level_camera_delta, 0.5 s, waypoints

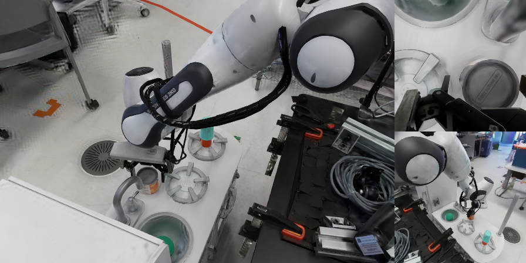R -145 766 486, -2 96 -27, -99 1 13, 87. Camera 813, 0 75 66, 100 0 0

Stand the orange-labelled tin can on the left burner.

R496512506501497501460
